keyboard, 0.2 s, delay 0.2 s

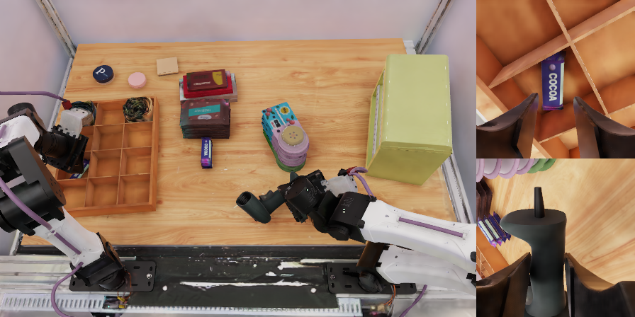R 92 854 372, -15 70 70, 44 68 -59, 35. L -466 884 475, 17 93 33, 90 -1 -43, 38. Camera 936, -3 88 48, 100 3 0

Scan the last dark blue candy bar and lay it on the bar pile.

R> x35 L> d1 f3 s1 x1
